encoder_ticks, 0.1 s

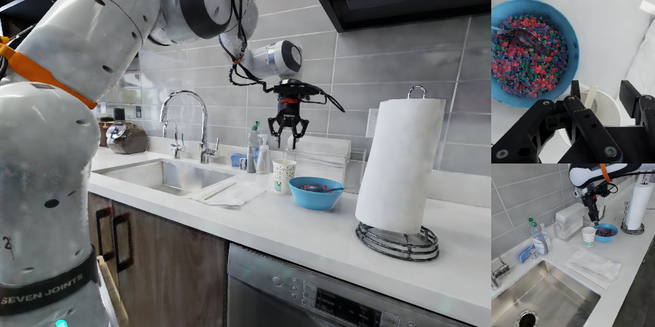R joints 12 34 3 -69 -11 86 -31, 634 105 350, -25 -25 -93, -71 70 1, 45. Camera 19 -429 460, 62 75 -21, 78 -63 3
2182,2431,2079,1259,1920,3022,1694,45

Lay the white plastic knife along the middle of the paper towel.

2180,2417,2080,1201,1916,3075,1693,45
